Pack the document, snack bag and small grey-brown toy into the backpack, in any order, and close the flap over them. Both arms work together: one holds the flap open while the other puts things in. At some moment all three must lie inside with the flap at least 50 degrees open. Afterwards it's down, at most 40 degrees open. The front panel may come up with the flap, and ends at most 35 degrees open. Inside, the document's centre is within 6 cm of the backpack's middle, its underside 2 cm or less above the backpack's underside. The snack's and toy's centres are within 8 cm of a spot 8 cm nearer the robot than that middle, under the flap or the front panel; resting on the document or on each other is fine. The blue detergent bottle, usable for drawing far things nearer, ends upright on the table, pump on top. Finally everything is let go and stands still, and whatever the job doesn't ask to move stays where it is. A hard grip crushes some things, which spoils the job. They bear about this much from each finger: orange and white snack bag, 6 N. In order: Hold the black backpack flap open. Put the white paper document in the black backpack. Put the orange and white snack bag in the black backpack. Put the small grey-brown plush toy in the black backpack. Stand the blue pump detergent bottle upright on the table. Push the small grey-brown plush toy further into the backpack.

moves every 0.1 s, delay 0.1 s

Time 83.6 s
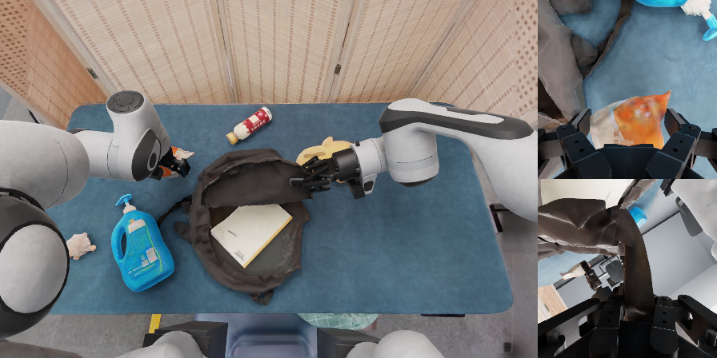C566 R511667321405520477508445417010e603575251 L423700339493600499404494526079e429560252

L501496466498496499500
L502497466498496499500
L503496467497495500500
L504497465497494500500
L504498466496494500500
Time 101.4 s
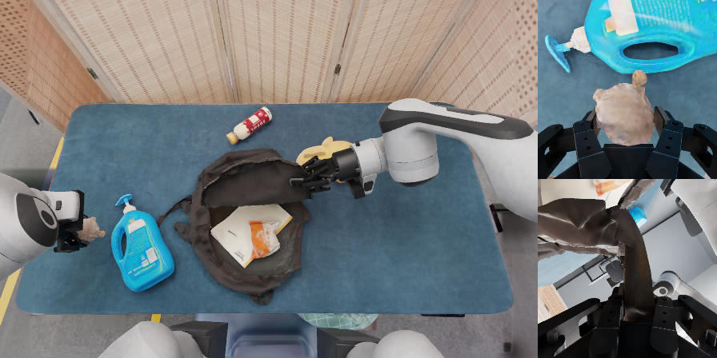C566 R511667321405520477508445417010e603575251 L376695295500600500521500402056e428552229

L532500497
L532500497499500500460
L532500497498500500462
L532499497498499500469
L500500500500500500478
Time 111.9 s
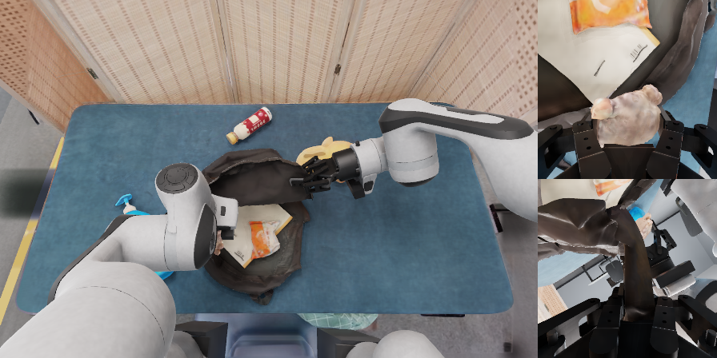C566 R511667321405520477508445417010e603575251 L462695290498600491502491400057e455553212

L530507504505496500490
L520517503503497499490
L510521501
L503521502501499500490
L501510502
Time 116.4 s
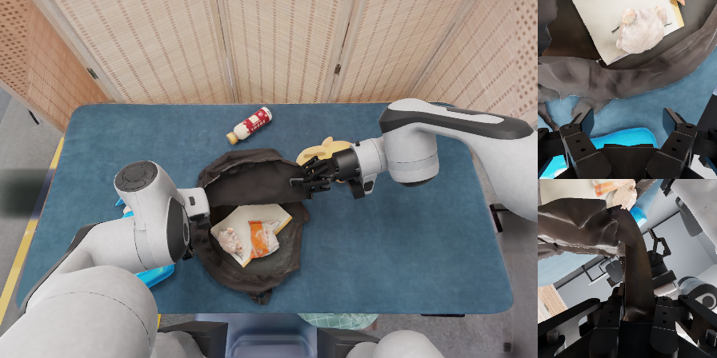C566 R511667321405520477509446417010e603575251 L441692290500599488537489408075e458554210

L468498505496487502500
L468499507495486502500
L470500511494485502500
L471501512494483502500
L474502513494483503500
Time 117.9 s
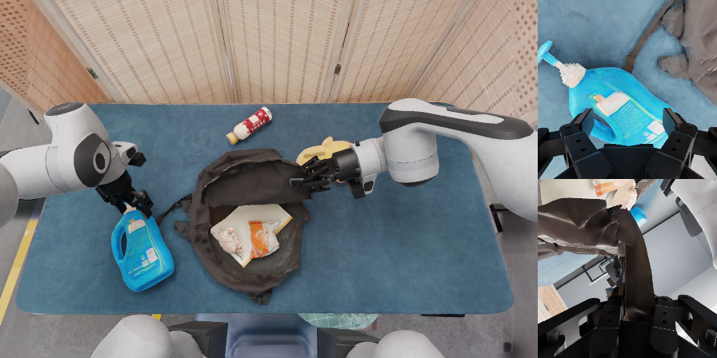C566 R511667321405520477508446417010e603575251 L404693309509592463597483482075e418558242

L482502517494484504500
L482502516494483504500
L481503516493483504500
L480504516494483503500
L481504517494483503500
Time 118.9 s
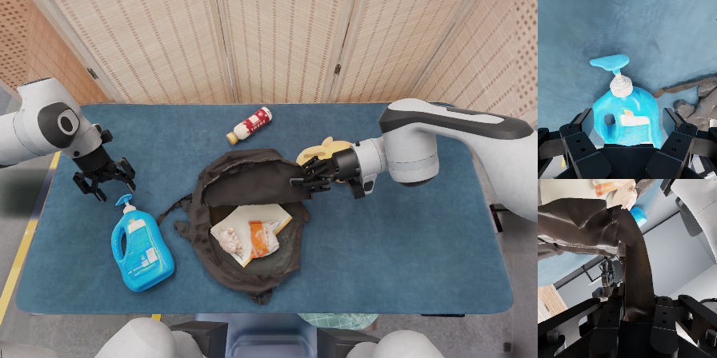C566 R511667321405520477508446417010e603575251 L390695322522587455593496536075e401570255

L494502504498496501500
L495501504498495501500
L492502505498494501500
L492504504498494501500
L493503504498494501500
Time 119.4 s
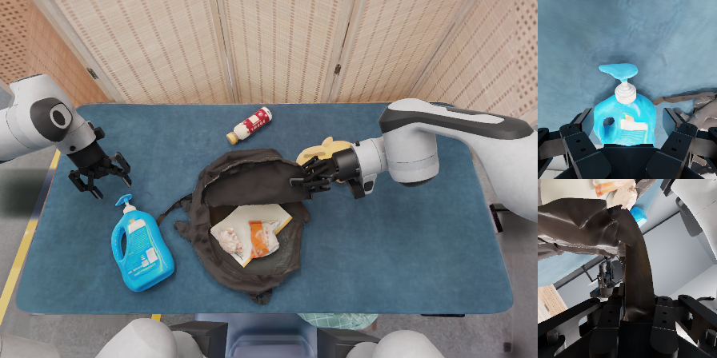C566 R511667321405520477508446417010e603575251 L387695324524586454590499545075e399573257

L493502505498495501500
L494502503498497501500
L497503501
L498502500
L497502499
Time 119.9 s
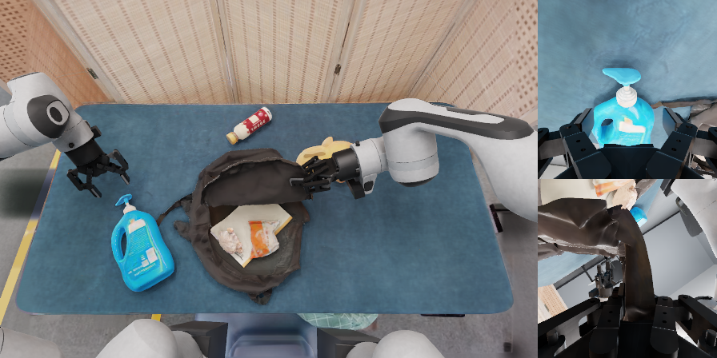C566 R511667321405520477508446417010e603575251 L386695326525585454587500549075e398575259

L497502499
L497502499
L498502499
hold
hold
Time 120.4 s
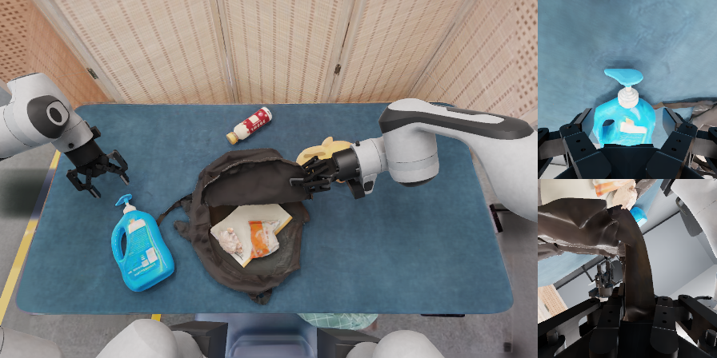C566 R511667321405520477508446417010e603575250 L385696326525585454587501549075e397575259

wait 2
R500502493508499501491 L503509496500499499493
R500503485515499502491 L506518491500499499493
R501505480518500501491 L508525487501500500495
R501504480518500501491 L507523487
R501504482518499501491 L506520488
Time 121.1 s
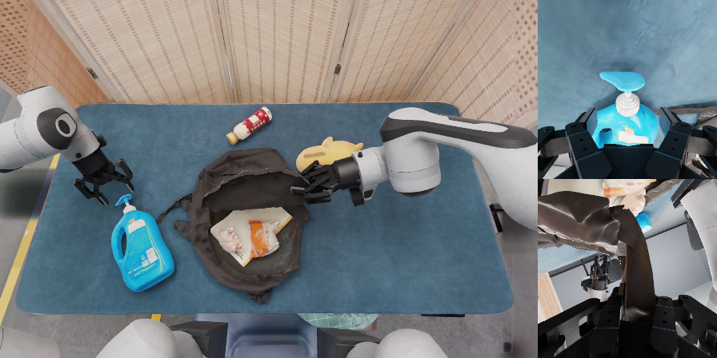C566 R511669315404522481511468406010e604572246 L388705322526585454587500549068e396576259

R501506481518499501491 L505520488
R501507481518500501491e510498482 L506522488500499500500
R501508481518500501491e512500482 L507523488
R501508482518500501490 L504513493
R501510482518500501490 L501503498
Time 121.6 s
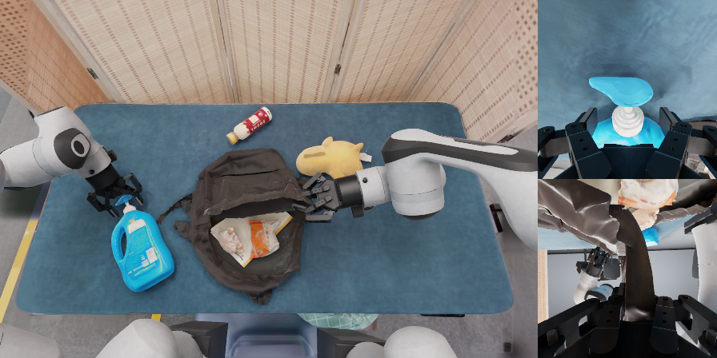C566 R512673306404526488513502401010e607571239 L391715316526585454587500550068e395578260

R500511483518500501490 L499497501
R500512483518500501490 L500498500
R500512483518500501490
R500512484518500501490
R501514484518499501490e524518491
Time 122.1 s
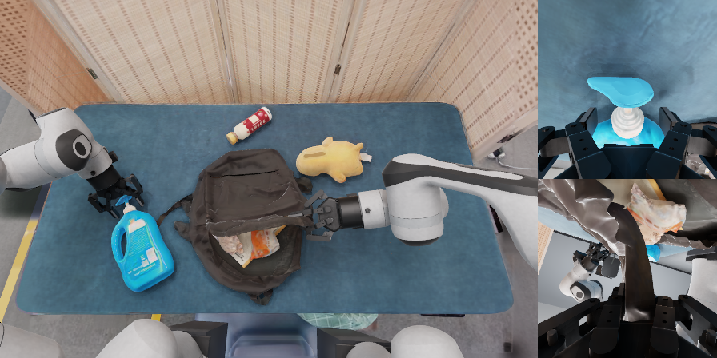C566 R513679298404527497513535407010e614574234 L391714316526585454587500550068e395578260

R501515485518499502490e526522492
R501515486517499502490
R500513489514500501490
R500510491511500500490
R500505495506500500491
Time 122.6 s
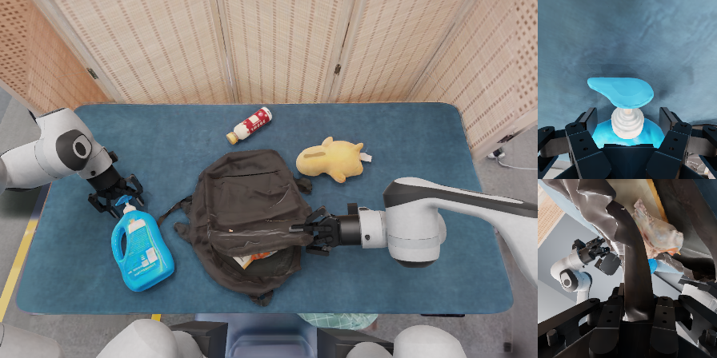C566 R513686293403525503513560421010e623583231 L391714316526585454587500550068e395578260

R501505496505499500491
R501506496506499500491
R500507495507500500491
R500508495507500500491
R500508495506500500491
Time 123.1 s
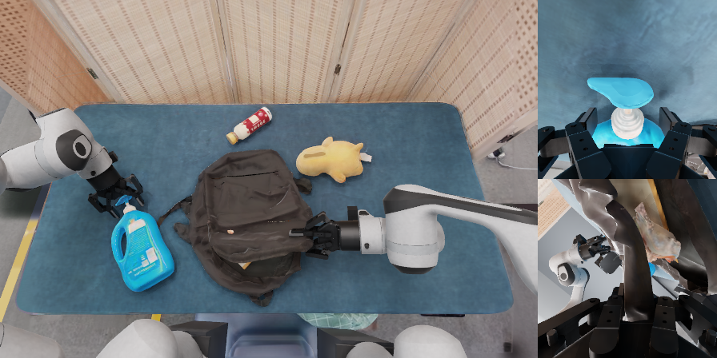C566 R513689291403523505512568428009e626587230 L391714316526585454587500550068e395578260

R501508495505499499491
R501506496503500499491e501502501
R500505497
R500505498
R501505498
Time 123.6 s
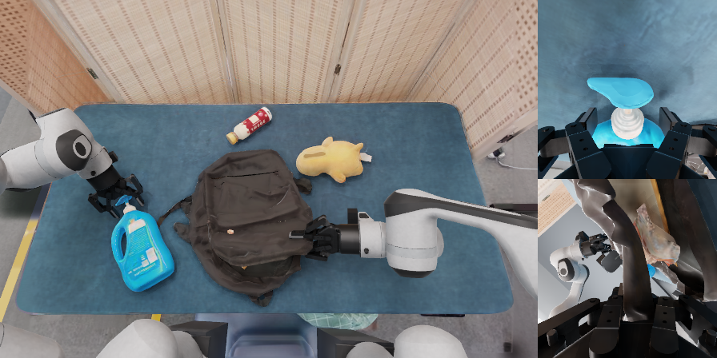C566 R513689290403521507511572431009e628589230 L391714316526585454587500550068e395578260

R501505498
R501505498
R501505498
R501505498
R501505498 L499500500500500500460
R501505498 L500500500500500500460
R501505498 L500500500500500500460
R501505498 L500500500500500500460
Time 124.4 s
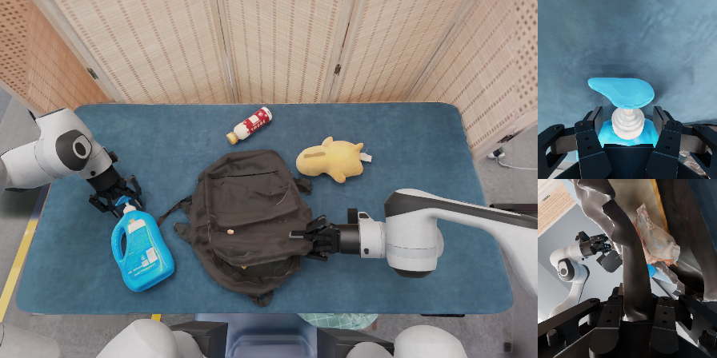C566 R513689290403521507511572431009e628589230 L391714316526585454587500550046e395578260

R501505498 L500500500500500500460
R501505498 L500500500500500500463
R501505498 L500500500500500500467
R501505498 L500499500500500500467
R501505498 L500500500500500500467
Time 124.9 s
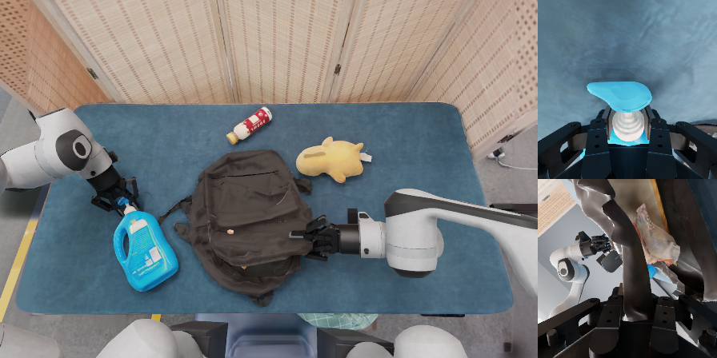C566 R513689290403521507511572431009e627588230 L391714316526585454587500550033e397575259

R501505498
R501505498
R501505498
R501505498
R500500500497499497491 L499485502504503502490
R500495501494499496491 L498470504509507504490
R500494502494499496491 L498465502510507505490
R500496501497499497491 L499467499509506505490
R501500499 L499472502510507504490
L499475503509506504490
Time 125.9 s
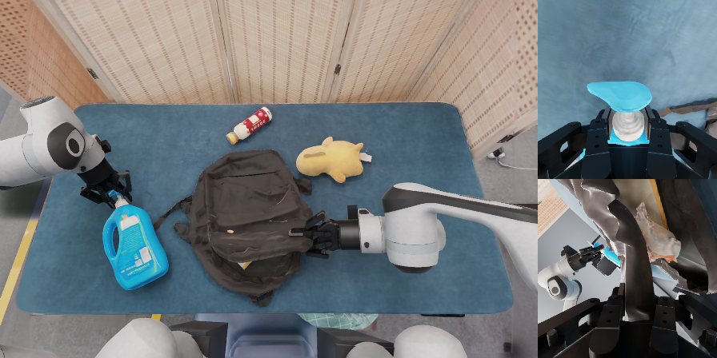C566 R513687291403526504514566426009e624584230 L389699319514593467592500538033e407565250

L500470502510507504490
L499471504513509504490
L498468504516509504490
L499467501515509504490
Re495494501 L500470503515509504490
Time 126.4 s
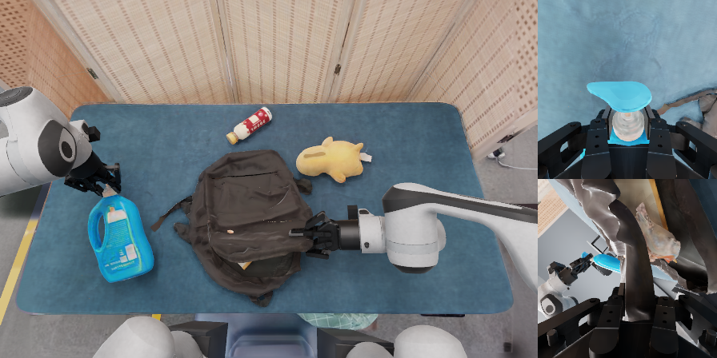C566 R513688291404526504515566426009e623583230 L388683322503599489597500523033e424555238

Re495494502 L499472505515510503490
L499474504515510502490
L498475504515509502490
L498476504516509502490
L500477505516510501490
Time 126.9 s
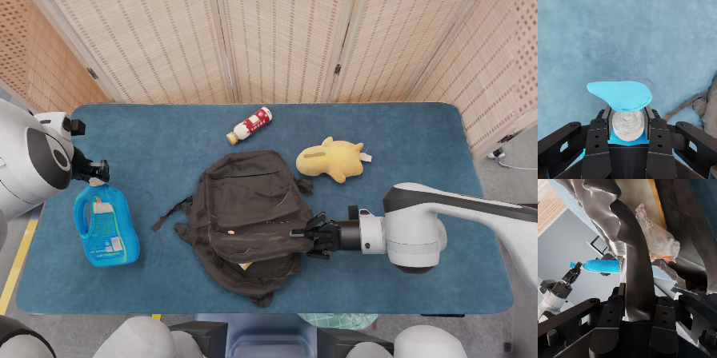C566 R514688291404526504515566426009e622582231 L387668326498598517600501505033e440552226

L499480505516510500490
L499482506516510499490
L499484505516510499490
L499485505516510499490
Re495495502 L499487505516510499490
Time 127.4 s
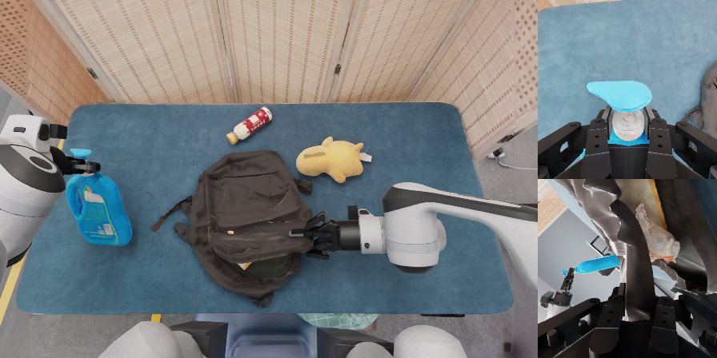C566 R513688291404526504515566426009e622582231 L387659329504590544599502487033e444551219

Re495495503 L499489506516510498490
L499492506515510497490
L499492506515510496490
L498495507516510496490
L498496507516510496490
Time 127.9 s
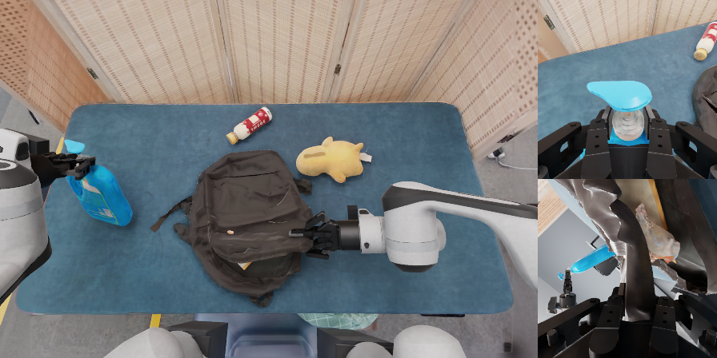C566 R513688291404526504515566426009e621581232 L386655332519573565595503469033e440551217

L499500507515510495490
L498501508515511495490
L497503508515511495490
Re495495502 L497504507515510494490
Re494494502 L498505504509506496490
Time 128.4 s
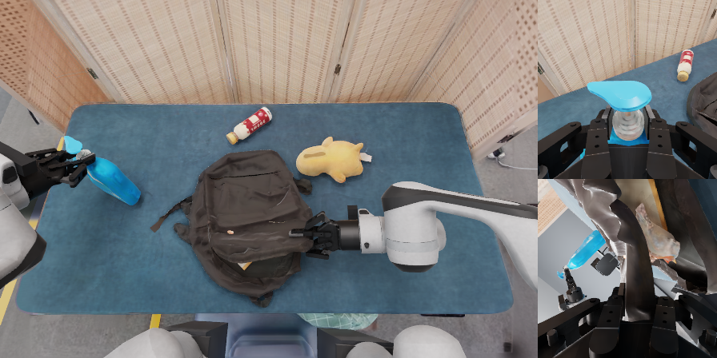C566 R513688291404526504515566426009e621581232 L386656335539551577588505452033e431551222

L498506502503502499490
L501504501
L501504501
L499506500
L499504500
